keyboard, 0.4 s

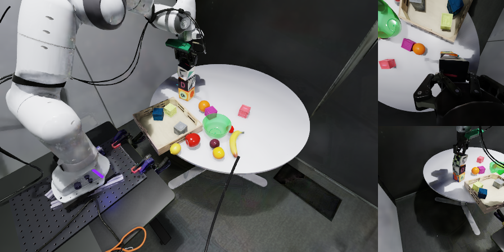R -20 535 939, -3 100 2, -84 -3 54, 64. Camera 758, 0 75 67, 100 0 0

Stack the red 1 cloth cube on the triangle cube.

> r1 w1 x41
